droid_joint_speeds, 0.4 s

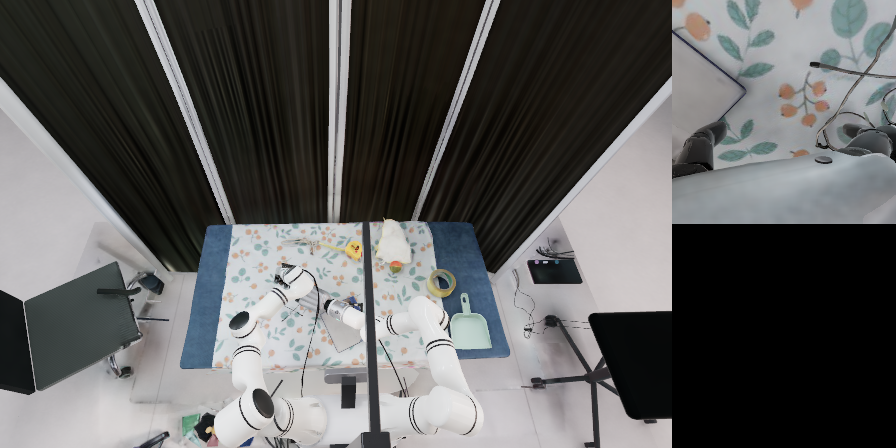R joints 77 -108 9 -71 -51 37 -63, 411 116 51, 21 3 -98, 32 94 10, 98, tips -5 71 142, -10 156 140, -19 85 83, -35 87 75, -51 85 66. L joints -63 -109 -72 -55 -30 72 143, 450 206 36, -49 -9 -86, 85 15 -50, 3, tips -2 99 108, 16 109 137, 24 79 93, 38 81 81, 52 81 67. Camera -86 48 1362, 54 -1 -84, -1 -100 1

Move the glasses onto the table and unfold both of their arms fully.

[-0.02, -0.26, -0.02, 0.24, -0.07, 0.04, 0.02, 0.02, 0.000, 0.000, 0.000, 0.000, 0.000, 0.000, 0.000, 0.000, 0.000, 0.000, 0.000, 0.000, 0.000, 0.000, 0.000, 0.00, 0.00, 0.00, 0.00, 0.00, 0.00, 0.00, 1.00, 0.000, 0.000, 0.000, 0.000, 0.000, 0.000, 0.000, 0.000, 0.000, 0.000, 0.000, 0.000, 0.000, 0.000, 0.000]
